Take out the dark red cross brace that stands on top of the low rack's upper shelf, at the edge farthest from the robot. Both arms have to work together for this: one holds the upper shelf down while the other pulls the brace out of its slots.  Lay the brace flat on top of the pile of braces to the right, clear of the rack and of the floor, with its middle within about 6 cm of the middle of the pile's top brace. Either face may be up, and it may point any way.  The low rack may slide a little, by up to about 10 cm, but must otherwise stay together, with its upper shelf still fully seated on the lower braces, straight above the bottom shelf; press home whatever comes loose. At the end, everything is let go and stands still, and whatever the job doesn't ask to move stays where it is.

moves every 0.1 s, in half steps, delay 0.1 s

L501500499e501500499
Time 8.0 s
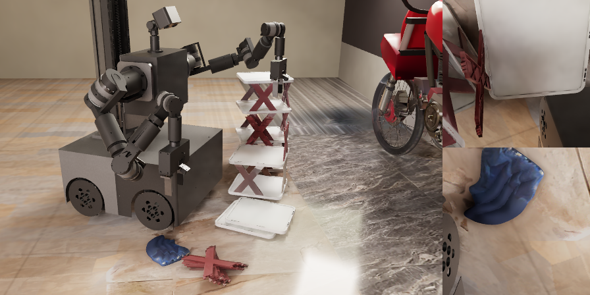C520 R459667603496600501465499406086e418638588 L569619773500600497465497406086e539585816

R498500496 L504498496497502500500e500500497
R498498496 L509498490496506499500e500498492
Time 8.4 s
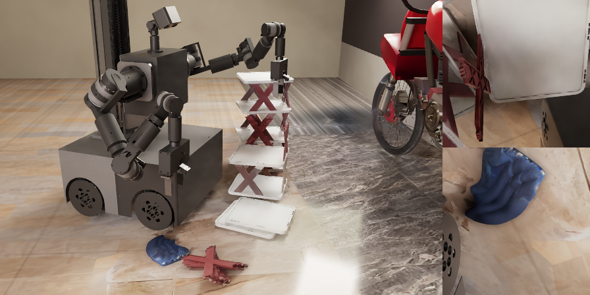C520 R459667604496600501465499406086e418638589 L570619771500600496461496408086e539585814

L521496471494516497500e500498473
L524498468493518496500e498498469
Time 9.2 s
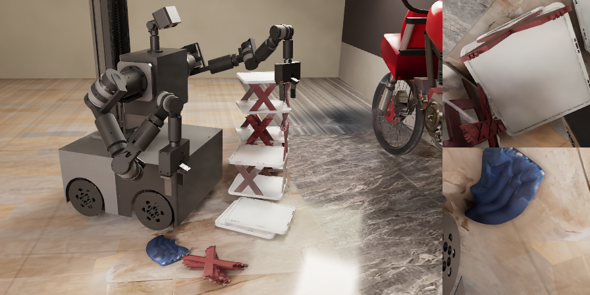C520 R459667604496600501465499406086e418638588 L580620756504599491432496427086e537583798

L520522469504532496500e486500450
L517524472504532496500e485502451
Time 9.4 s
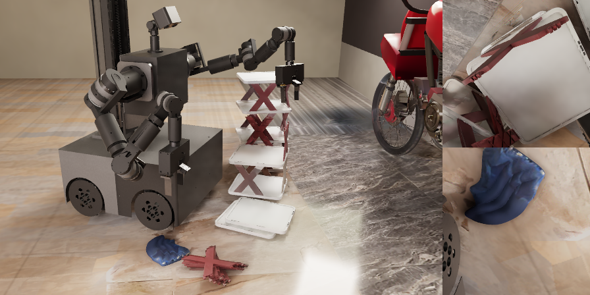C520 R459667604496600501465499406086e418638588 L582622752505599491423499436086e536583793

L511528475508532497500e482502451
L507534480511534497500e480502450
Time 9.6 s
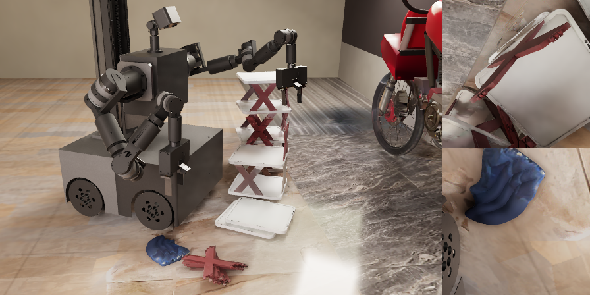C520 R459667604496600501465499406086e418638588 L584625749506600493415501447086e534584787

L505534486513536498500e479504454
L502536491514534499500e478500456
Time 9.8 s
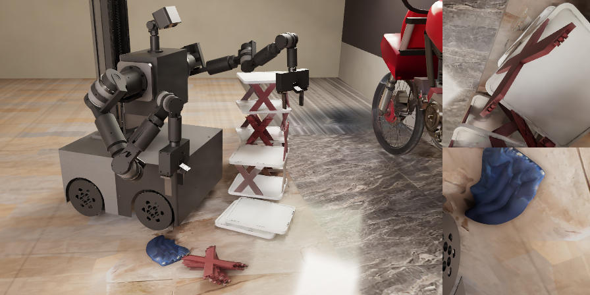C520 R459667604496600501465499406086e418638588 L585629746507600497409505459086e531584782

L497536494513534501500e475502456
L493540499516536503500e474504457
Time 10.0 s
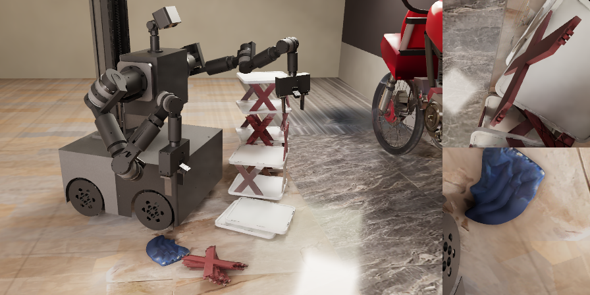C520 R459667604496600501465499406086e418638588 L585633745507600502404508472086e529584777

L490538502519534503500e477502463
L488536505517532505500e476504464
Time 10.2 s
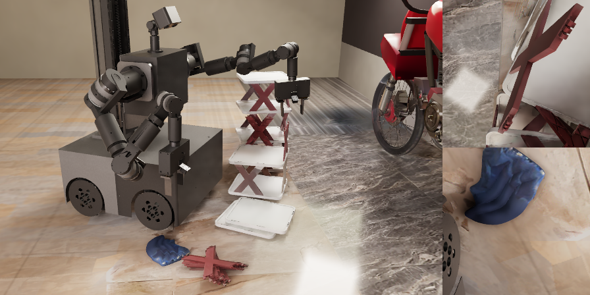C520 R459667604496600501465499406086e418638588 L584637745507599508401508487086e526585772

L486534509517532505500e476504467
L485530511516530506500e477506471
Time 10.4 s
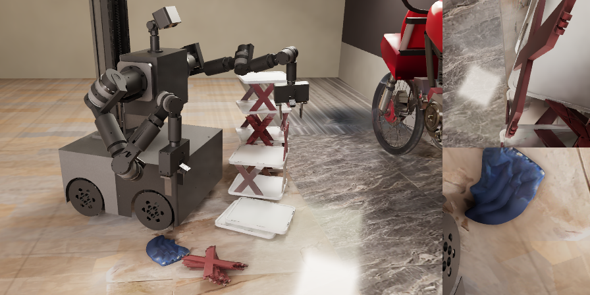C520 R459667604496600501465499406086e418638588 L583641746507599514400507500086e523585768

L485528511516528506500e477502474
L486524509514524505500e483504480
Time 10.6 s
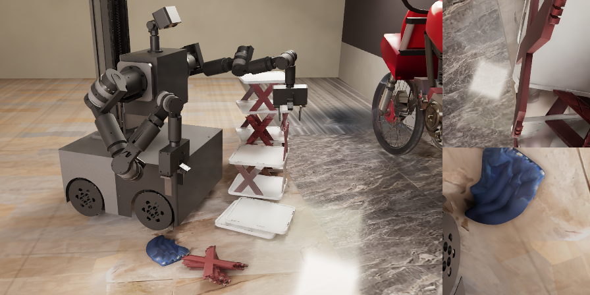C520 R459667604496600501465499406086e418638588 L581644747507598519401505512086e521585765

L488520511512520505500e485504484
L489516512509516505500e489502488
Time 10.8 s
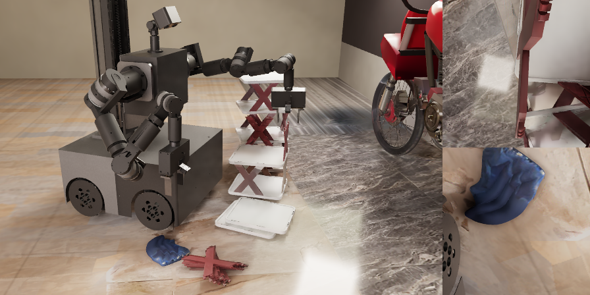C520 R459667604496600501465499406086e418638588 L580646747508597524402503521086e519586763

L492512509506510505500e492500490
L495508506504506504500e495500493
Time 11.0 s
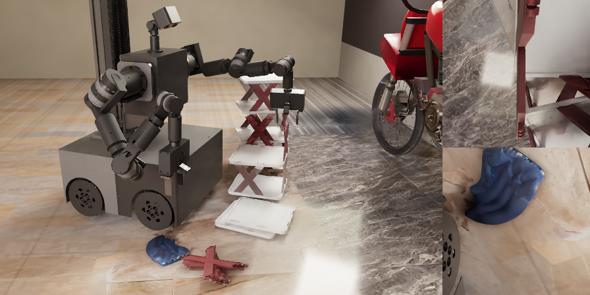C520 R459667604496600501465499406086e418638588 L579647748507596526404500526086e518586762

L499502504e498502496
hold
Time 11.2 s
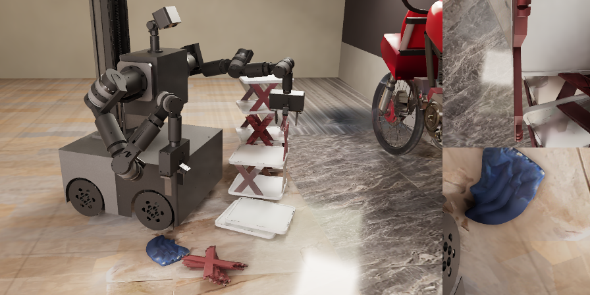C520 R459667604496600501465499406086e418638588 L578648748507596528404499528086e517586761

hold
hold
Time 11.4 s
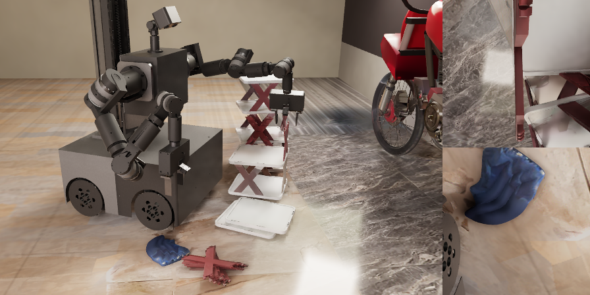C520 R459667604496600501465499406086e418638588 L579648748507596528404499528086e517586761

hold
R504502501e500500500
R513506509501502499500e503500503
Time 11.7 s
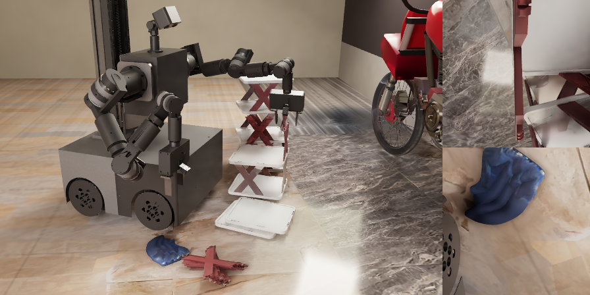C520 R459667603496600501465499406086e418638588 L578648749507596528404499529086e517586761

R526510518503502497500e507502507
R538514526505502494500e512502508
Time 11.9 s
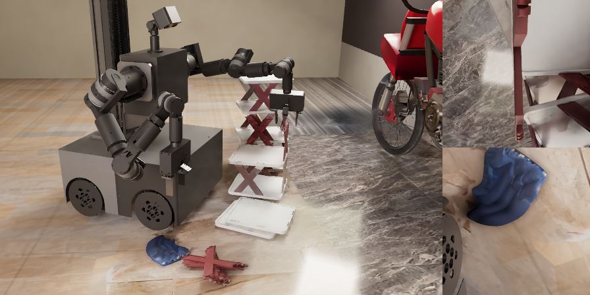C520 R461668605496600501465500406086e419638589 L578648749507596528404499528086e517586761

R550520537505504491500e515502511
R562524545505504491500e522502514
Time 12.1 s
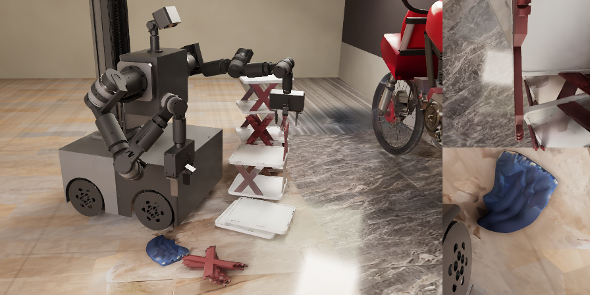C520 R465669608499600503464503407086e420638590 L578648749507596528404499528086e517586761

R572526552507504490500e525500517
R582530558506506487500e528500520
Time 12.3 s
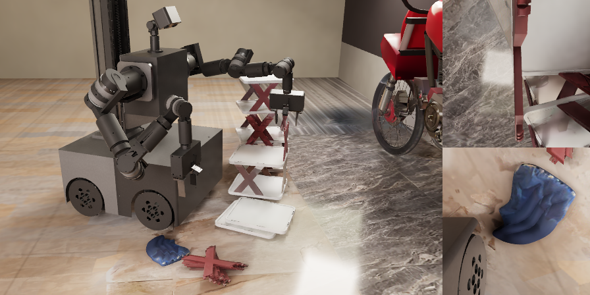C520 R472672613503600506462506408086e422638591 L578648749507596528404499528086e517586761

R590534565505506486500e531500525
R594536569505504486500e534500528
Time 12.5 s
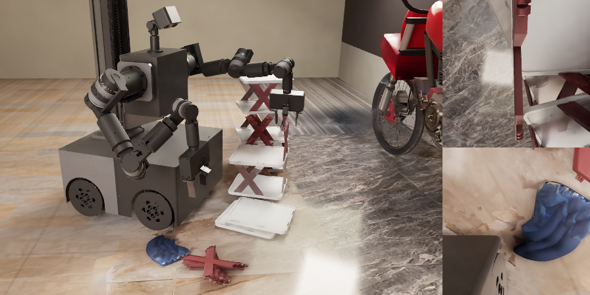C520 R482676620508599508460510409086e425638594 L578648749507596528404499528086e517586761

R600536574505504483500e535498529
R605536578503504479500e534498531
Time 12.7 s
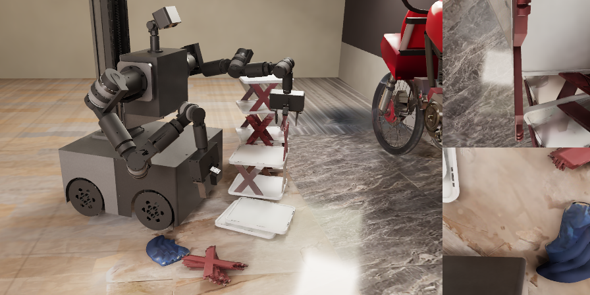C520 R492680627514599509460514410086e429638597 L578648749507596528404499528086e517586761

R607534581503500476500e534498534
R606532582503498476500e536496538
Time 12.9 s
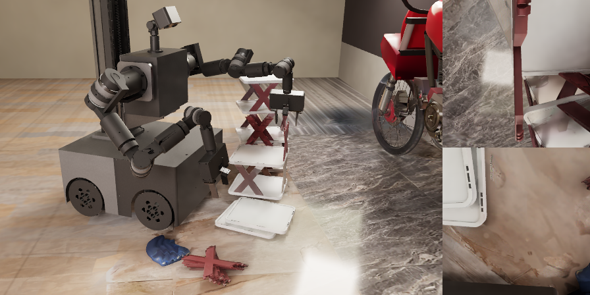C520 R503683636522597510460519410086e433638600 L578648749507596528404499528086e517586761

R608530589502498474500e536494541
R605526592500494470500e536492543
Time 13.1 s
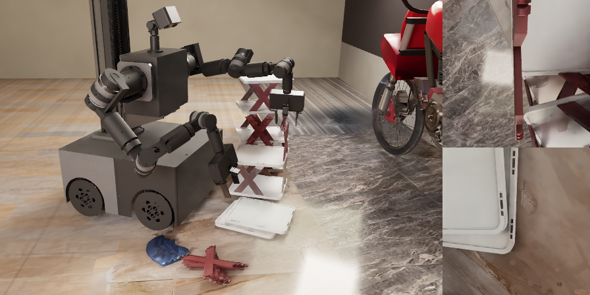C520 R515687645531594511462523410086e436637604 L578648749507596528404499528086e517586761

R601518597501490469500e532492542
R596514603500488467500e534490546
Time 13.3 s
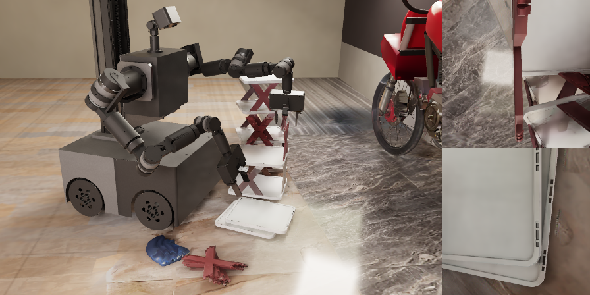C520 R526690655541590513467527410086e440636609 L578648749507596528404499528086e517586761

R590506609500484467500e532490548
R581500613501478466500e531490549
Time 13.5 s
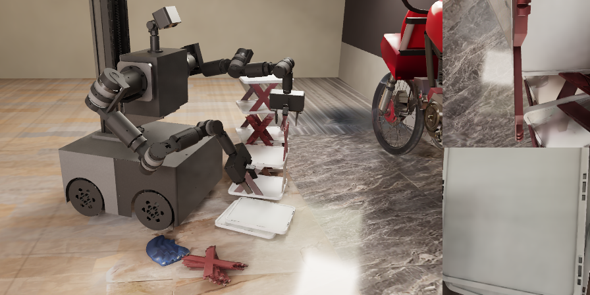C520 R536691666551585515475531408086e444635614 L578648749507596528404499528086e517586761

R571494618500474465500e527488548
R557490622500472467500e525488550
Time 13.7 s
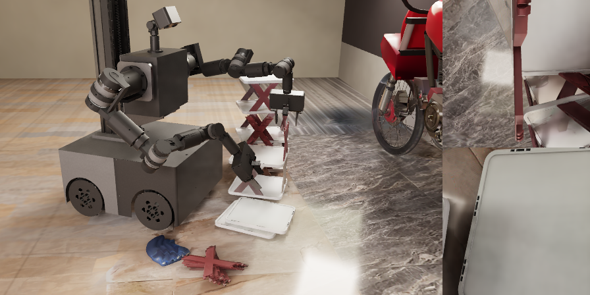C520 R545691678560578520487534407086e447634619 L578648749507596528404499528086e517586761

R542486627501468469500e522486550
R529484629500466470500e521486548
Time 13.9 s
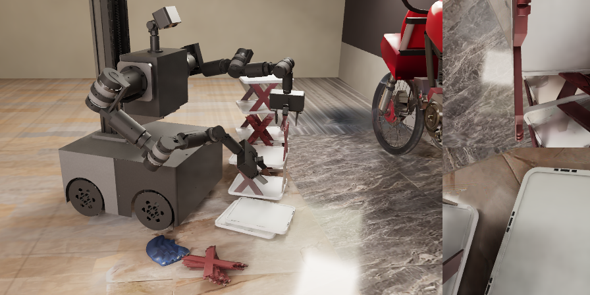C520 R550690691566570527501535406086e449633624 L578648749507596528404499528086e517586761

R515484627499464472500e518486549
R501484625499462475500e515486546
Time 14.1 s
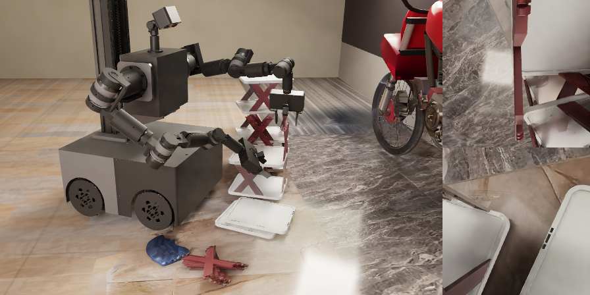C520 R553688705570562536517534407086e452631630 L578648749507596528404499528086e517586761

R488488618499460477500e514486545
R477490612496460480500e511486542
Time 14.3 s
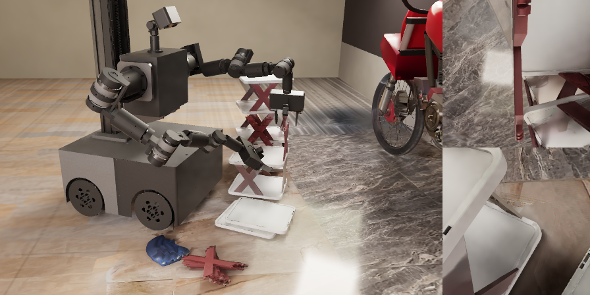C520 R552687718569556545533531411086e453630634 L578648749507596528404499528086e517586761

R470494602496462483500e508488542
R462496593496464486500e506488538
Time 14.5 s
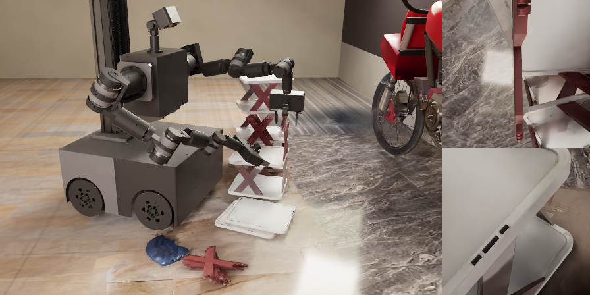C520 R550686729566552555548527416086e454628639 L578648749507596528404499528086e517586761

R460500577494466489500e506488532
R461504567495470490500e504490531
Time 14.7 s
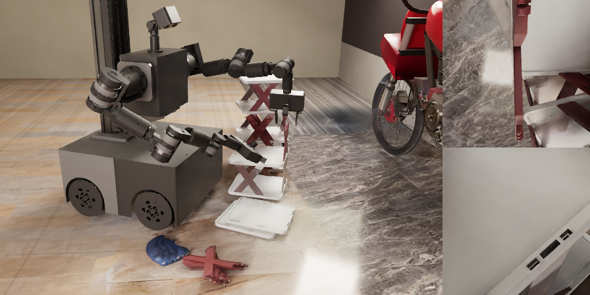C520 R545686738560550562560523423086e455627642 L578648749507596528404499528086e517586761

R463506556497474494500e501494525
R465506544494478495500e502490521
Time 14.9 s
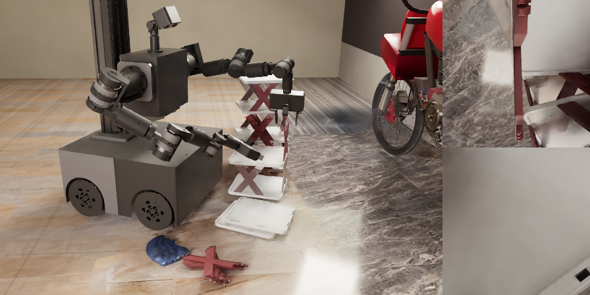C520 R541686745555549568568520430086e455626645 L578648749507596528404499528086e517586761

R473504533494482495500e502494515
R480504522497486497500e499498513
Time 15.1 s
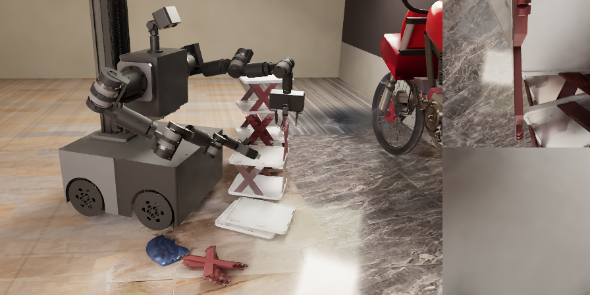C520 R538687749551550571574517435086e455625648 L578648749507596528404499528086e517586761

R489502512499492499500e500500506
R496502504e500500500
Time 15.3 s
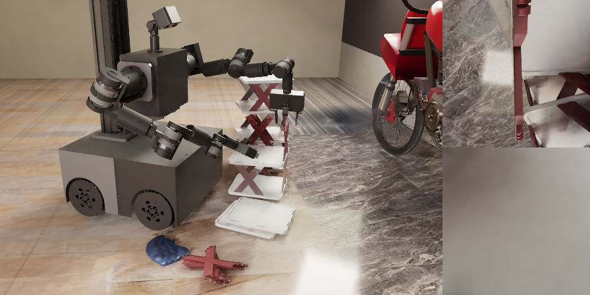C520 R536687751548550572577516438086e455625649 L578648749507596528404499528086e517586761

hold
hold
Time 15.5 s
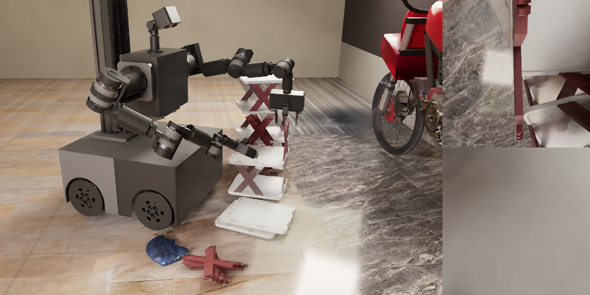C520 R536687751548550572577516438086e455625649 L578648749507596528404499528086e517586761

hold
hold
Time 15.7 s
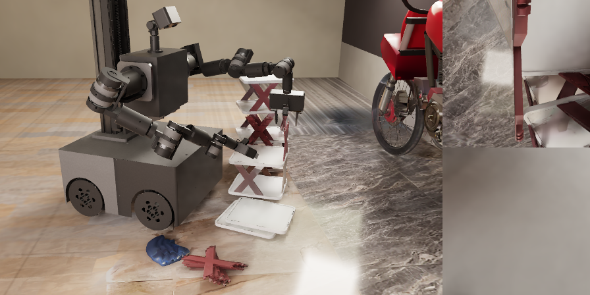C520 R536687751548550572577516438086e455625649 L578648749507596528404499528086e517586761

L500534497e493512493
L496596499504500498500e479534481
L490608502507502498500e476540479
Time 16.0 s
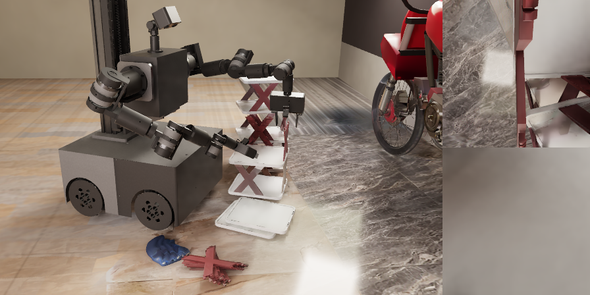C520 R536687751548550573577516438086e455625649 L579654749507596528404499528086e516588760

L493554502e487522491
L499510499
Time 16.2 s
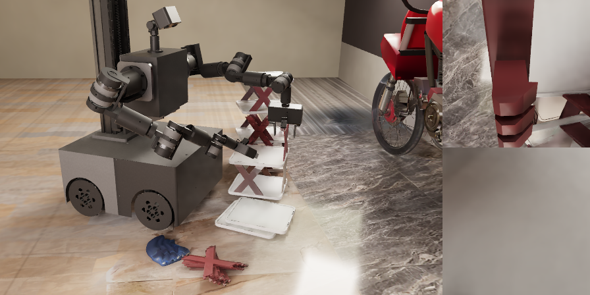C520 R536687751548550572577516438086e455625649 L577664749508595530404498529086e513591758

hold
hold
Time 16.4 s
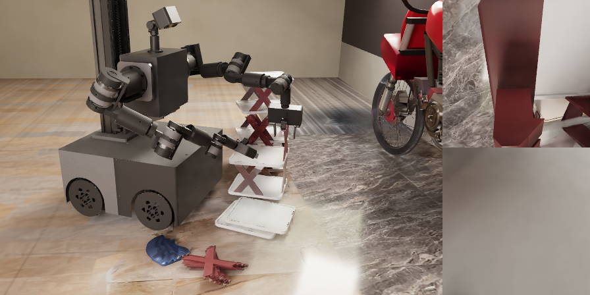C520 R536687751548550572577516438086e455625649 L577665749508595530404499529086e513591757

hold
R500500500 L500500500500498500460
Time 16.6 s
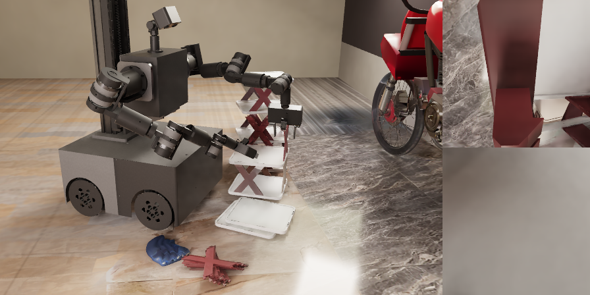C520 R536687751548550572577516438086e455625649 L577665749508595530404499529086e513591757

R500504500 L500500500500498500460
R500506500 L500502500500500500460
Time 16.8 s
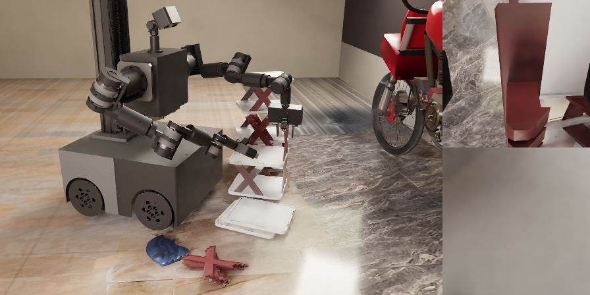C520 R536688751548550572577516438086e455625649 L578664748508595530404499529057e513592758

L499502501500500500460
R500502500 L500500500500500500467
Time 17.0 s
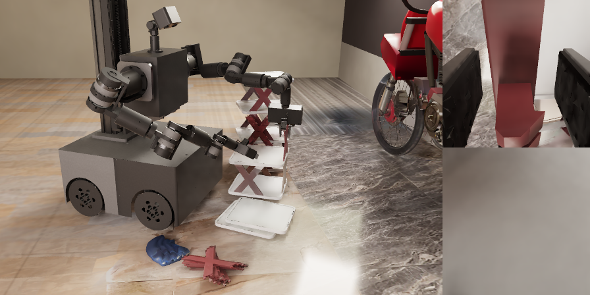C520 R536688751548550572577516438086e455625650 L577665749508595530404499529026e513592758

R500504500 L501498499500500500482e504514504
R499504501 L499502501501500501495e501514501
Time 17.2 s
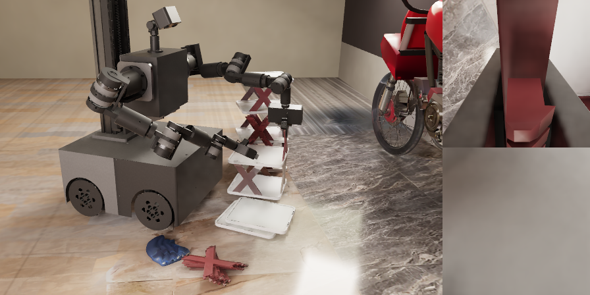C520 R536689751548550572577516438086e455626650 L578664748508595530404500529006e513592758

R499504501 L499500501500500500495
R500504500 L499500501500500500495e496498496
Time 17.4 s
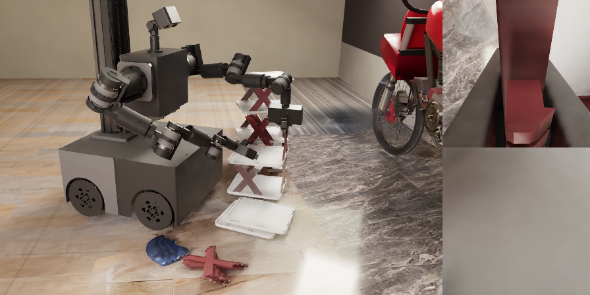C520 R536689751548550572577516438086e454626650 L578664749508595530404499528006e513593758

R500504500
hold
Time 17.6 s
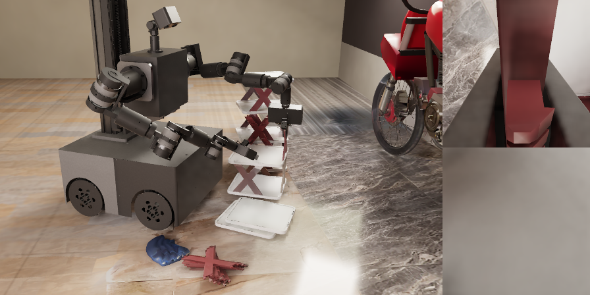C520 R536690751548550572577516438086e454626651 L578664749508595530404499528006e513592757

R499502501
R500504500
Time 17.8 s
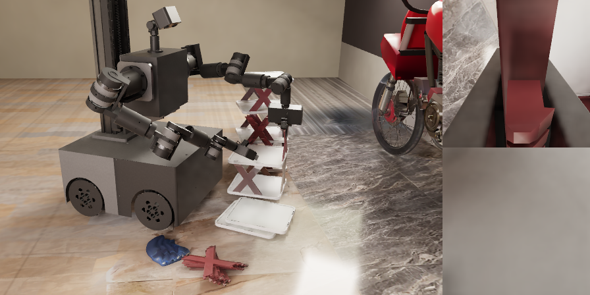C520 R536690751548550572577516438086e454626651 L578664749508595530404499529006e513593758

R500506500
R500506500
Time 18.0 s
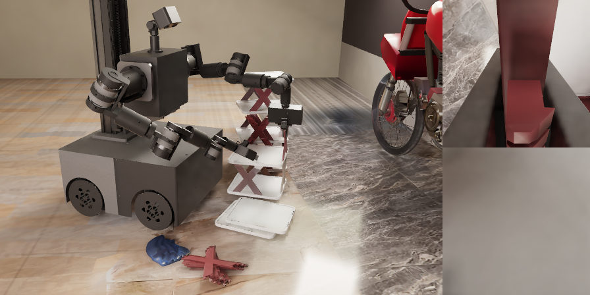C520 R536690751548550572577516438086e454626651 L578664749508595530404499529006e513593758

R500504500
R500504500
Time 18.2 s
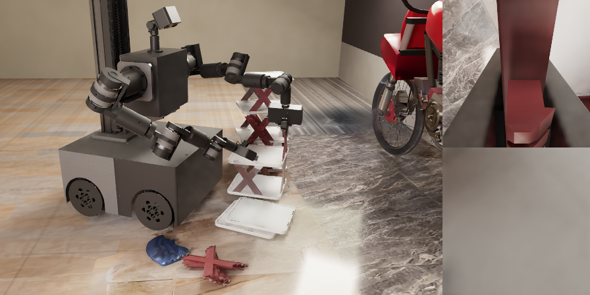C520 R536690751548550573577516439086e454626651 L578664749508595530404499529006e513593758

hold
R501504501
